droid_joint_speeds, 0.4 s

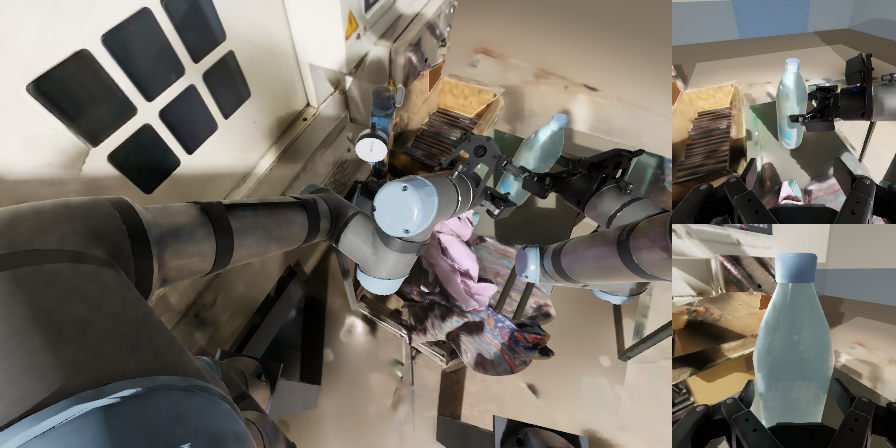R joints -87 -125 -128 51 115 -10, 620 -289 152, 81 47 -34, 50 -86 1, 88. L joints -118 -102 -124 11 81 6, 475 -151 238, 63 -52 -57, -64 -77 0, 87. Camera 64 11 748, 46 20 -86, 21 -97 -11

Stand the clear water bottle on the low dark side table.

[0.02, -0.03, 0.04, 0.00, -0.02, 0.01, 0.00, 0.00, 0.00, 0.00, 0.00, 0.00, 0.00, 0.00]
